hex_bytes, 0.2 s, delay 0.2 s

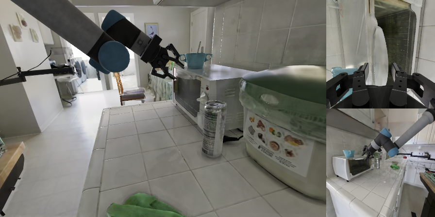R 50 99 640, 76 62 21, -60 79 -16, 43. Camera 305, -1 37 93, 100 4 0

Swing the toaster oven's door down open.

8017FD8068077ED7F7F7E
